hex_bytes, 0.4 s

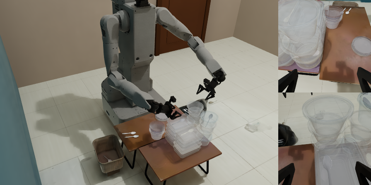R 265 1088 1352, 84 44 33, 35 2 -94, 89. L 479 1080 1531, -70 53 -47, -55 1 83, 88. Base. Camera 1338, 0 56 83, 100 0 0

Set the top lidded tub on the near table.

8727FB90A80A80E7F700384560B8BB890914782001800800800
